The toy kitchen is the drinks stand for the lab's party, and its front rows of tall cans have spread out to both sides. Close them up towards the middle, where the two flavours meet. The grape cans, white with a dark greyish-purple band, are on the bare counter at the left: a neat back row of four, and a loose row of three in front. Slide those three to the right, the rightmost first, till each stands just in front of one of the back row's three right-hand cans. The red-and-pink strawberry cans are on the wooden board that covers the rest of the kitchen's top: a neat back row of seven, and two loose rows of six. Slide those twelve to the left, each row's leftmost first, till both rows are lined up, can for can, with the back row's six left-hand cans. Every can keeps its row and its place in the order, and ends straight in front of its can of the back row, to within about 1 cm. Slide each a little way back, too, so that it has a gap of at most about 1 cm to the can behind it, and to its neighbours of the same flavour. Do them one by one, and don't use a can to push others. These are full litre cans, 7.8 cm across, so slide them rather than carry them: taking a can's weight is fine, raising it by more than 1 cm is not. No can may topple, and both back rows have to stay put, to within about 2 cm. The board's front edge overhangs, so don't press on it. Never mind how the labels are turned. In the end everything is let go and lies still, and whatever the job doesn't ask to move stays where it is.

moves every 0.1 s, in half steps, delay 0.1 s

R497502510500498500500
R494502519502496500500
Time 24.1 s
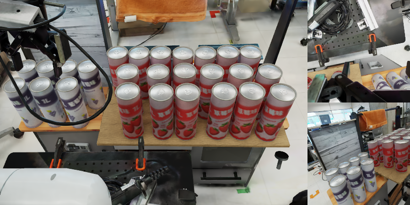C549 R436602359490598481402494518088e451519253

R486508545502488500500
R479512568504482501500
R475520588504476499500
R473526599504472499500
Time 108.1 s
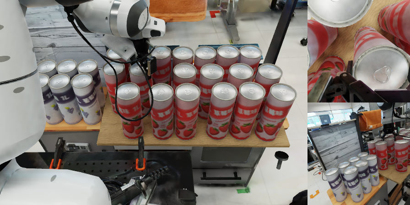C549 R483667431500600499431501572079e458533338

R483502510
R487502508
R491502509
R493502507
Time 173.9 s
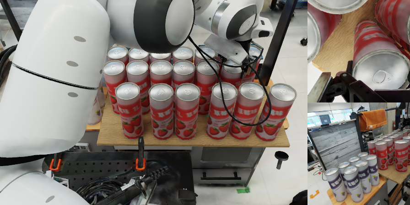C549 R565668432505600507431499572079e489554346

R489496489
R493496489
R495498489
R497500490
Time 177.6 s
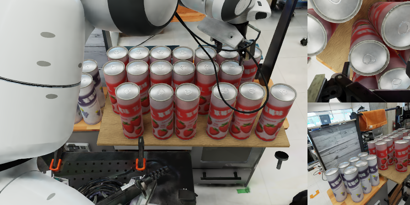C549 R558652430507599508431499572089e483542340

R410530464
R402530459
R422528466498502504500
R418528465
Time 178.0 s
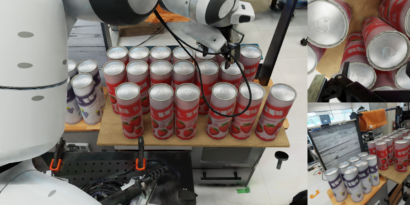C549 R546653427506600507431499572089e478537337

R416526463496500503500
R406528462
R417528467
R415526467
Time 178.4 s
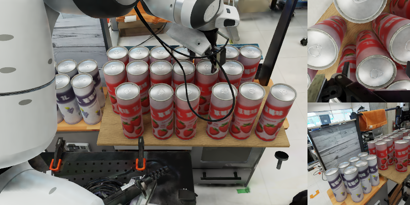C549 R535653423505600505431499572089e473532333

R414526465
R406526462498502502500
R419524468
R417522467
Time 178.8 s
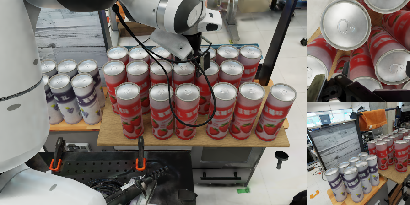C549 R524654420504600505431500572089e469528330

R415522467
R408524464498500502500
R425522470
R423520472
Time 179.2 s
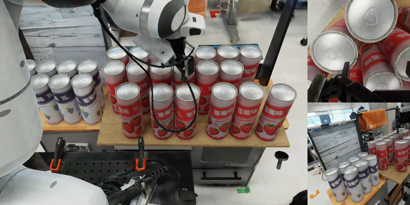C549 R511655416504600504431500572089e465524325

R419520472498502502500
R411522471
R403522470498500502500
R399522467498500504500
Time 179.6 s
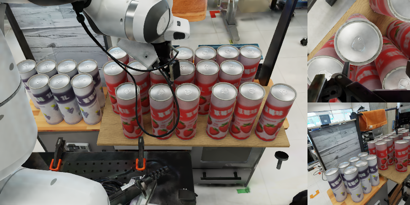C549 R500656412503600503431500572089e462522321

R411520471
R421518472
R433518475
R440518478498500502500
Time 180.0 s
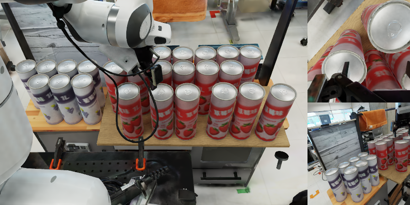C549 R487657408502600502431500572089e459520318

R450518484
R465516490
R471516492
R475516493
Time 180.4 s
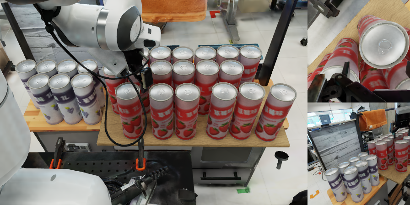C549 R481657406501600502431500572089e458519315

R473516493
R473516493498502500500
R473516493
R474516495498500502500
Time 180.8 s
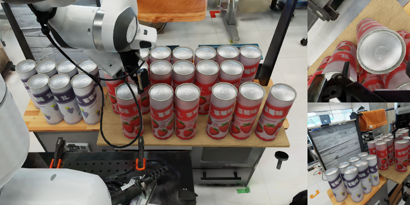C549 R478657405501600501431500572089e457519314

R476516495
R482516496
R484516498
R488514498
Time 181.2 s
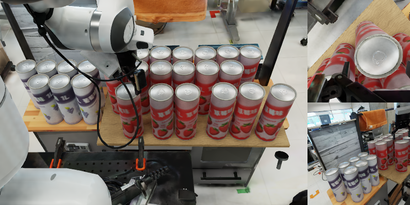C549 R476658404501600501430500572089e457518314

R488514498
R488514498
R488514498
R492514501
R496512501
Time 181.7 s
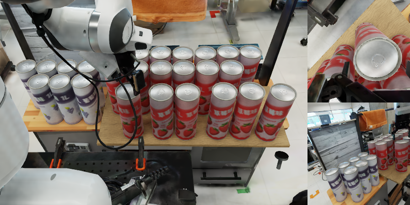C549 R475658404501600501430500572089e457518314

R501510504
R503508504
R503506504
R501504504
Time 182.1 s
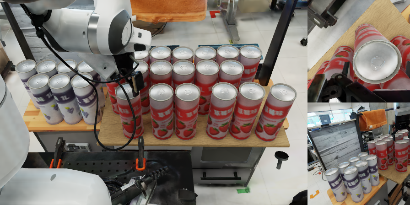C549 R474659404501600500431500572089e457519314

R501502504
R499500506
R499498506
R499498504
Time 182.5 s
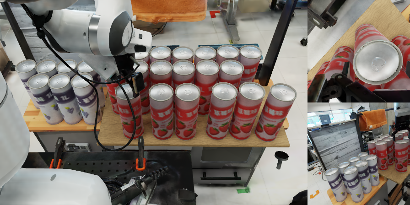C549 R475660404500600501431500572089e457519315

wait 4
R500502498
R500506498
R500510498
R502512500
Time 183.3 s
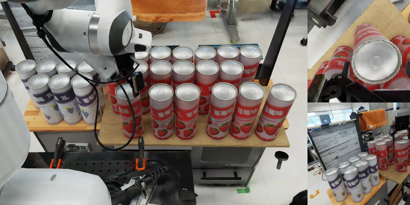C549 R474660404500600500431500572089e457519316

R502516502
R501516504
R501520504
R502520502
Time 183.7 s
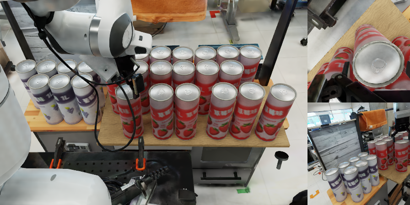C549 R475662404500600500431500573089e457520317

R502518502
R500518502
R500518502
R500516502
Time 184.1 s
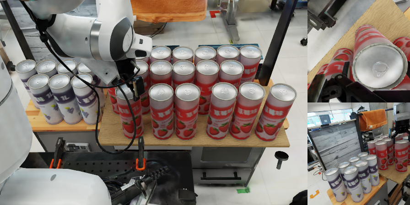C549 R475665404500600500431500573089e457520319

R500516500
R502516500
R502514500
R502512500
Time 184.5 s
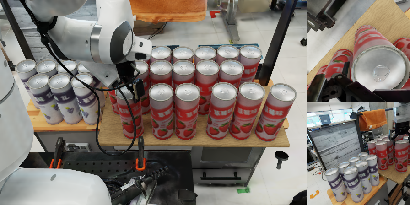C549 R474667404500600500431500573089e457521321

R502506500
hold
hold
hold
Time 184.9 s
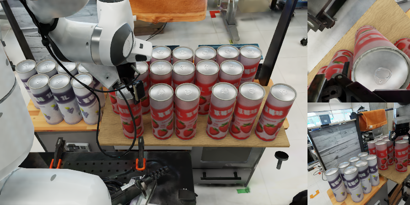C549 R474668404500600500431500573089e457522322

R500500500500500500482
R500500498500500500482
R498496498500500500485
R498492498500500500492
